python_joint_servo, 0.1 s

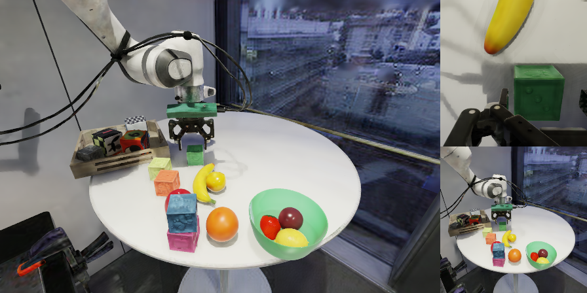R joints 4 27 4 -112 -1 139 -41, 609 85 55, -2 0 -100, -78 63 1, 80. Camera 253 -419 400, 60 63 -48, 72 -69 -1
arm.servo_j([0.078, 0.467, 0.064, -1.954, -0.023, 2.418, -0.717])
arm.gripper.move(0.080)

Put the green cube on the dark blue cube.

arm.servo_j([0.081, 0.510, 0.063, -1.933, -0.026, 2.445, -0.714])
